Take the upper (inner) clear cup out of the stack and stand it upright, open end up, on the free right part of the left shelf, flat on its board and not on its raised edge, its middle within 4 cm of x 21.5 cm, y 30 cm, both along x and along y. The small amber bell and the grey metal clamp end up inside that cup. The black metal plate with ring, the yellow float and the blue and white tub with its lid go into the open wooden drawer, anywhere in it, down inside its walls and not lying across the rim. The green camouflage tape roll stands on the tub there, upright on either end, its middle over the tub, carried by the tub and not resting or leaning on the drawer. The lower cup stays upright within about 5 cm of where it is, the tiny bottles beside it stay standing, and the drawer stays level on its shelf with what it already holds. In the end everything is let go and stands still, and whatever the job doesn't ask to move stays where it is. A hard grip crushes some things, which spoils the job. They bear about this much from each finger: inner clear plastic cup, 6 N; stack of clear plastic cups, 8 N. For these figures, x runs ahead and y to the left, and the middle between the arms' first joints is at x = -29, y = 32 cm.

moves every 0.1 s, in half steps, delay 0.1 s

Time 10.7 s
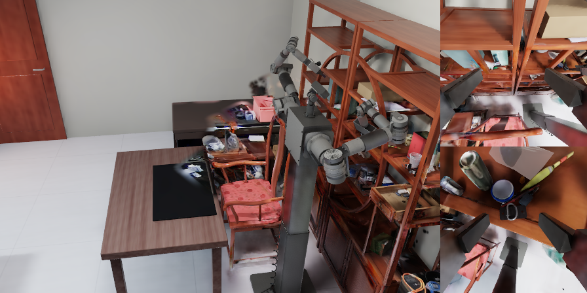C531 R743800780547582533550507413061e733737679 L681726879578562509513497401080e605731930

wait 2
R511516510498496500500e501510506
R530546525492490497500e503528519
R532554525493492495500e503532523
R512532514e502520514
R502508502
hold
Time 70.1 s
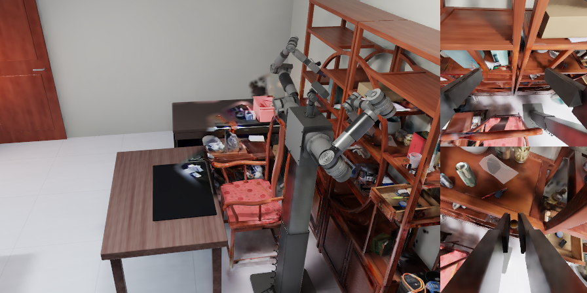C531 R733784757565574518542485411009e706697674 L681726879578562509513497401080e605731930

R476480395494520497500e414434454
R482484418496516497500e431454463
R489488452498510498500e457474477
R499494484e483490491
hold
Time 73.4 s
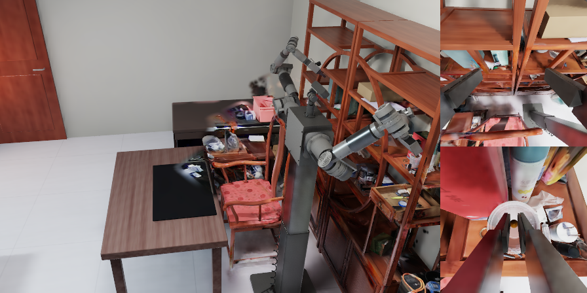C531 R776778696563577510516501401009e699696618 L681726879578562509513497401080e605731930

R500506500500500502514
R500502500500500502509
hold
hold
hold
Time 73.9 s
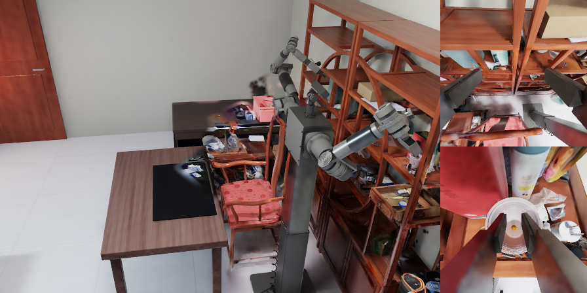C531 R775780696562578510516501401018e699696618 L681726879578562509513497401080e605731930

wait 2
R498488500501500494500
R498474500502500490500
R498482500
R496482499501500492500
R494476499502500486500
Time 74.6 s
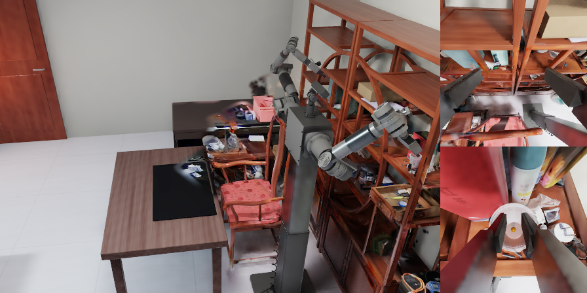C531 R775776696566575511515501401018e696694618 L681726879578562509513497401080e605731930

R490474498502500484540
R486474498503500482540
R490484498500500490536
R492494499499500496516
R492494499501500494500
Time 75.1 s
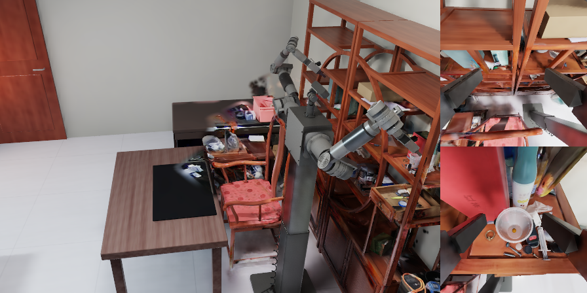C531 R773771696574566512515501401071e690691617 L681726879578562509513497401080e605731930

R492494499501500494500
R492494499501500494500
R492496499
R494496499501500496500
R496496499501500494500
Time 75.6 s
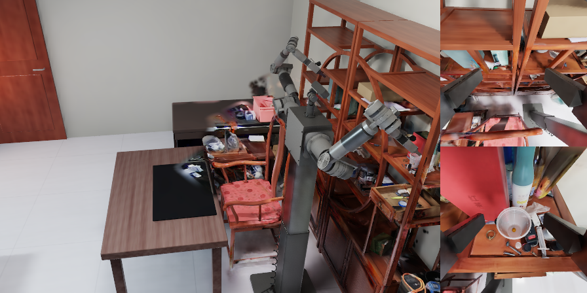C531 R771770696577562512515501401073e688690617 L681726879578562509513497401080e605731930

R496498499
R496500499
R496498499
R494498499500500498500e487490506
R496498499e487490508
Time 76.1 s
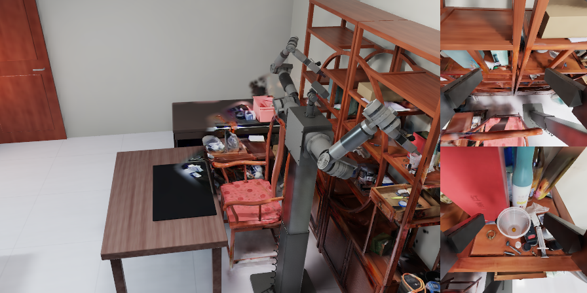C531 R770769695579561513515501401073e687689617 L681726879578562509513497401080e605731930

R496498499499500496500
R496498499
R494498499
R496498499500500498500
R496498499
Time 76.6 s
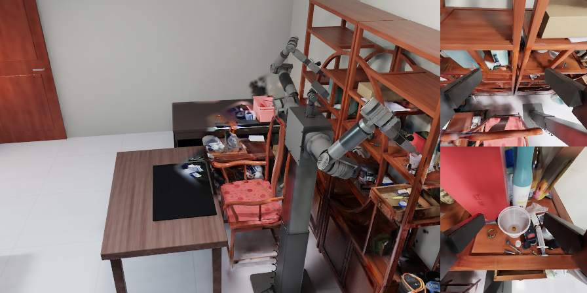C531 R769769695580559513515500401073e685687619 L681726879578562509513497401080e605731930

R494498499500500498500
R496498499
hold
Re493494505
Re493494505
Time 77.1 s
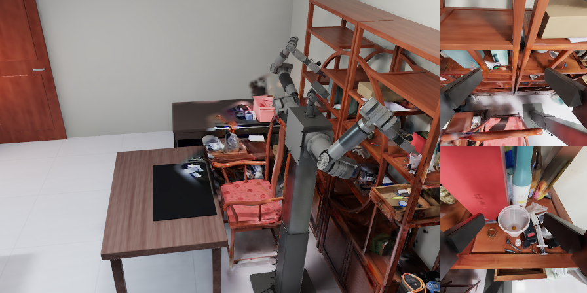C531 R768769695581558513515500401073e684687619 L681726879578562509513497401080e605731930

hold
hold
hold
R516516502e517504509
R545546507e551514522
R549558508e560520528
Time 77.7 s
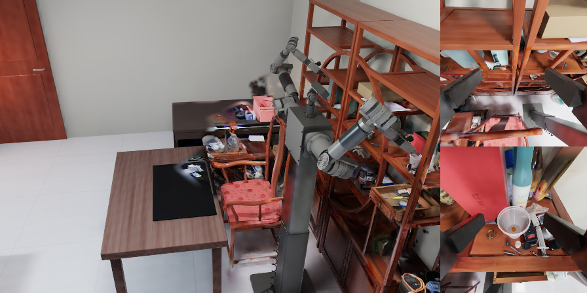C531 R771771695581557513515500401073e685687620 L681726879578562509513497401080e605731930

R522538503e532512515
R502514500
hold
hold
hold
R500500500500500500483
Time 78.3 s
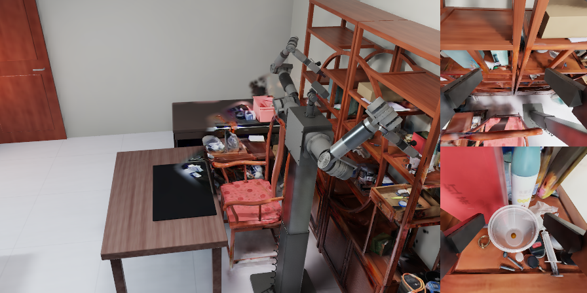C531 R775777696581558512515500401073e692689623 L681726879578562509513497401080e605731930

R500500500500500500483
R500500500500500500494
hold
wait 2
R500494500
R500488500
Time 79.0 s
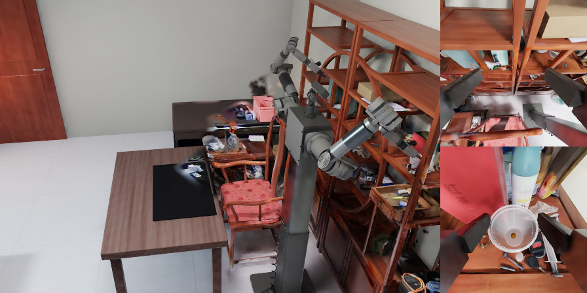C531 R775777696581558512515500401058e692689623 L681726879578562509513497401080e605731930

R502482500
R502476500
R500484500
R500494500
hold
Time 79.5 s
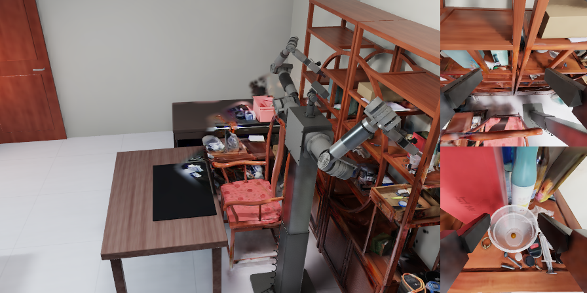C531 R775773696581558512515500401058e689688622 L681726879578562509513497401080e605731930

hold
R502482498e493500491
R504442499e479498479
R502412498e468498471
R500422500e474498474
R500464502e488500488
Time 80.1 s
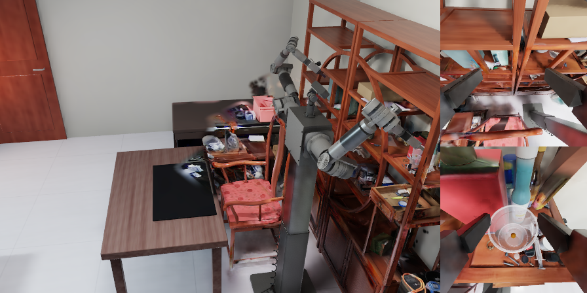C531 R776761696580558512516499401058e686688618 L681726879578562509513497401080e605731930

R500490500
hold
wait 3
R482506522498496500500e504496513
R436522575492488501500e515488549
R380542623481478503500e524480593
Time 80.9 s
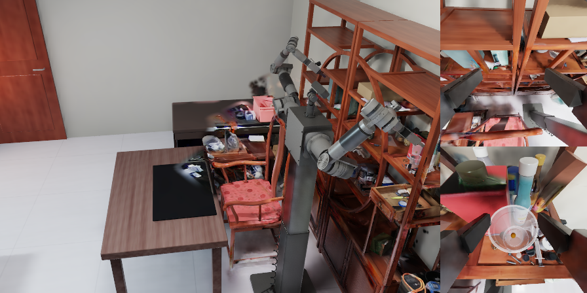C531 R772759700580558513517499401057e685687620 L681726879578562509513497401080e605731930

R340560641473470504500e527480622
R330564631473468502500e526486630
R349560598478470501500e520494617
R400540557486478500500e510500577
R460516522494490499500e505500533
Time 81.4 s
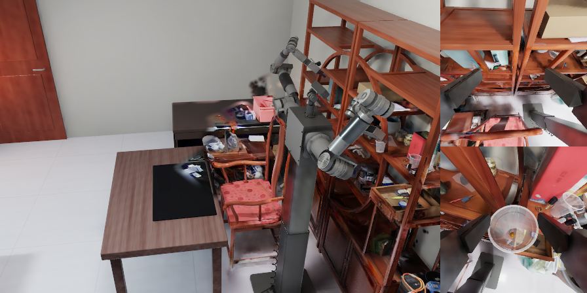C531 R735773728576562520539481410057e691684646 L681726879578562509513497401080e605731930

R491504505
hold
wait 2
R504508529e523512536
R501530595501504504500e571546604
R488558642504506513500e599584653
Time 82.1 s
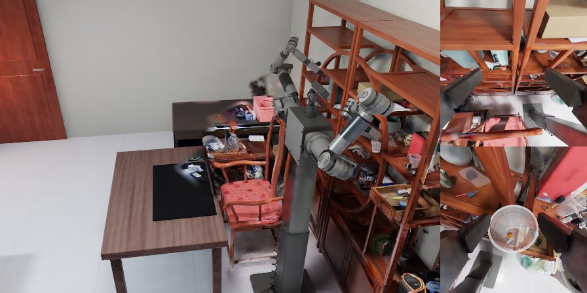C531 R733774734576562520540479411057e694686653 L681726879578562509513497401080e605731930

R473564621504502515500e579584630
R479538553501500508500e533542558
R492516513
hold
hold
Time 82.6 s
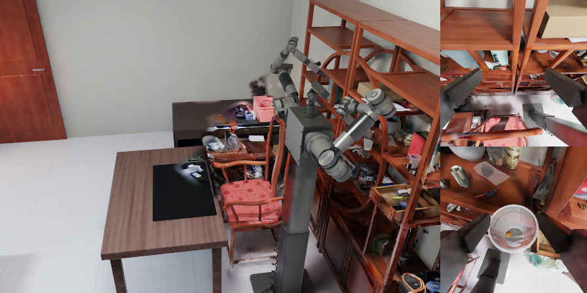C531 R730783753572566520540483410057e708699675 L681726879578562509513497401080e605731930

hold
R507498509502502498500e507508507
R528496531507508497500e525530524
R550498552513516496500e544560545
R567506563517524495500e553586563
R571518562517530495500e553604573
R565530549517534497500e545612574
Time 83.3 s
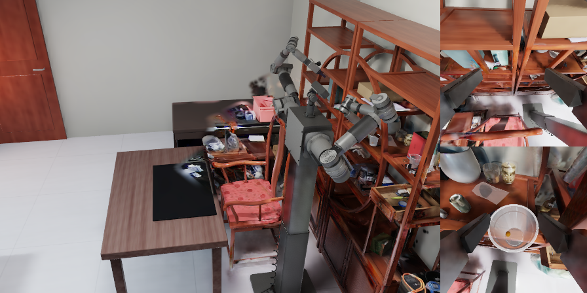C531 R744781763579559515525491403057e716711684 L681726879578562509513497401080e605731930

R552540530512536500500e534608566
R536542514508530501500e520588552
R517534509506518503500e511556532
R503518505502506502500e504524513
R500506502
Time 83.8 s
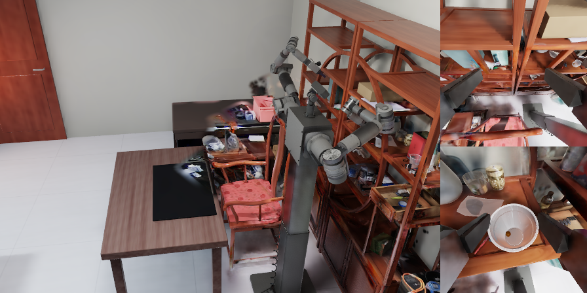C531 R755788769582557500500500400057e723732697 L681726879578562509513497401080e605731930

hold
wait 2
R510506502
R518514503
R510512502
R506512501
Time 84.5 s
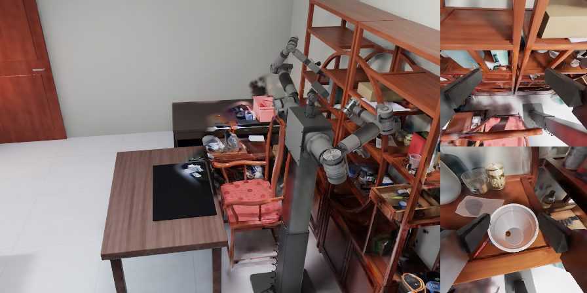C531 R757790769582557500500500400057e723734697 L681726879578562509513497401080e605731930

R508516501
R504516501e510524500
R500514500e510526502
R498512502500500502513
R500504500500500500513
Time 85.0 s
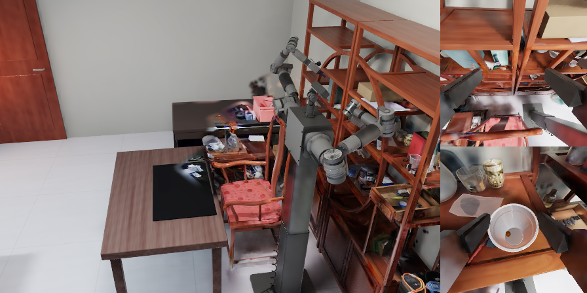C531 R758793769582557499499500400062e724737697 L681726879578562509513497401080e605731930

hold
hold
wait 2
R492492501
R482484499
R478482501
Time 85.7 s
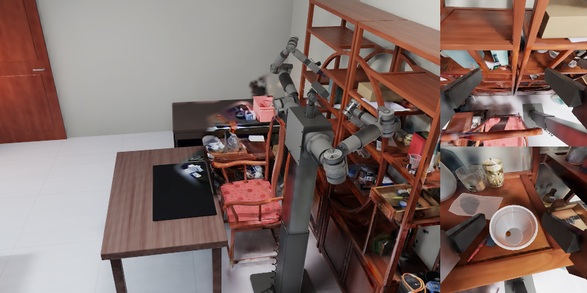C531 R757792769582557499499500400070e724737697 L681726879578562509513497401080e605731930

R480480501
R480480501500498500486
R479480503500500500486
R488488502500500500495e499504506
R496496501e504508501
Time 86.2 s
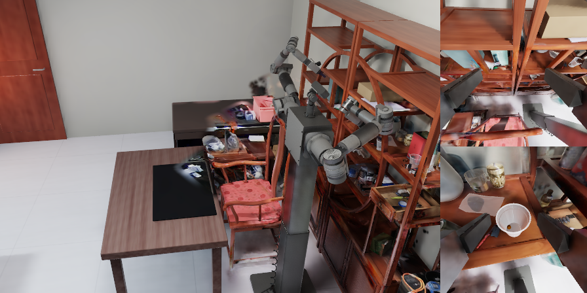C531 R752788769582557499500500400058e723735699 L681726879578562509513497401080e605731930

hold
hold
hold
R497502534498482498500e504508501
R483502595495450493500e510524500
R474500599495446491500e510526500
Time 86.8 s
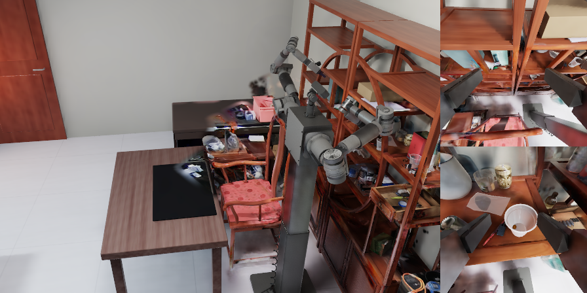C531 R751787776583556509512498401057e723736699 L681726879578562509513497401080e605731930

R483502546498474498500e506514499
R497502506
hold
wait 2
R503510521502490500500e507514495
R504530563504468503500e525548484
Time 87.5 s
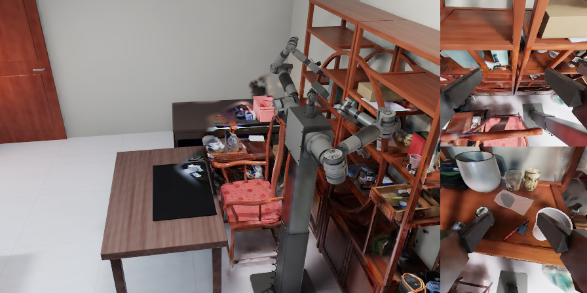C531 R748788786581554524531497405057e725741698 L681726879578562509513497401080e605731930

R502542587506454503500e534574475
R500536567506464501500e528564478
R503520523502486500500e512532490
R502508500
hold
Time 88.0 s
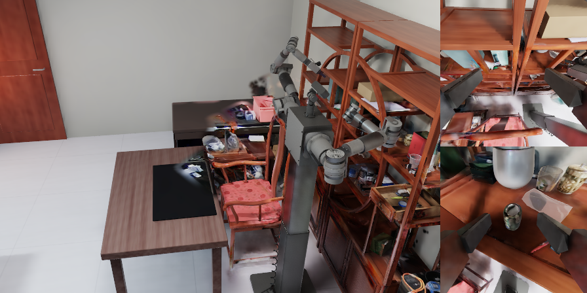C531 R748794801571553546555500416057e730752695 L681726879578562509513497401080e605731930

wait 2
R512510512e499508506
R538532530e498526512
R542540531e498528514
R518524515e499516508
R504506503
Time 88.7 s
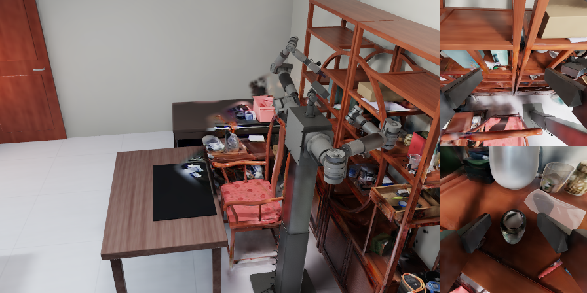C531 R755799805571553546555500416057e730755696 L681726879578562509513497401080e605731930

hold
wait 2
R500500500500500500493
R500500500500500500493
R500500500500500500485
R500500500500500500485
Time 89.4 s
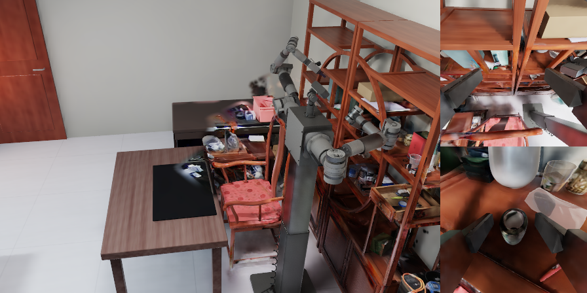C531 R755800806571553546555499416047e730756696 L681726879578562509513497401080e605731930

R500500500500500500485
R500500500500500500485
R500500500500500500485
R500500500500500500493
R500500500500500500493
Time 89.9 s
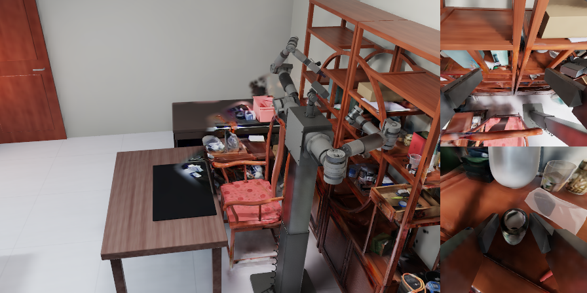C531 R755800806571553546555499416037e730756696 L681726879578562509513497401080e605731930

R500488500500500500493
R500476500
R500482500
R495486495
R487482492
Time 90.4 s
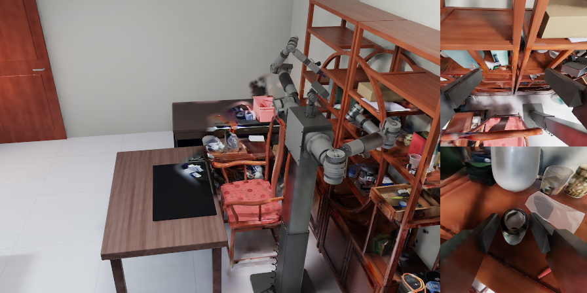C531 R754797806571553546555499416037e729754696 L681726879578562509513497401080e605731930

R491486494
R493486495
R489480492
R493484495
R498494498e502508500
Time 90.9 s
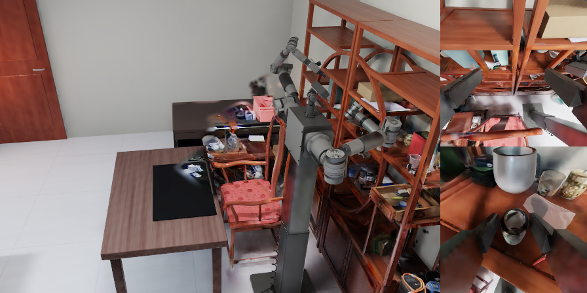C531 R752792804571553546555499416037e729752696 L681726879578562509513497401080e605731930

Re502510502
hold
hold
hold
R493498493502500502490e501494496
R470492473505500507490e507476479
